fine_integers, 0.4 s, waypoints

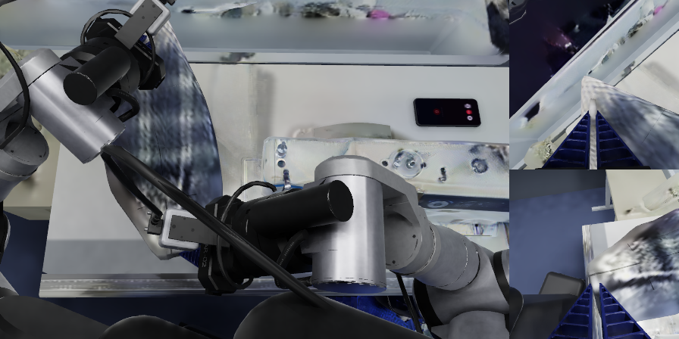R 171 153 322, -25 65 -72, 96 28 -7, 11. L 471 345 318, 78 10 -62, -22 -88 -42, 9. Camera 134 54 927, 29 7 -95, 34 -94 3
17108,15295,32171,-14880,-19333,-5151,1112,47054,34509,31778,-25303,5549,-11792,901

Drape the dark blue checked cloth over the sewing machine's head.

18462,13120,42213,-14594,-18710,-5493,15,49562,30197,42137,-23252,6488,-13199,0
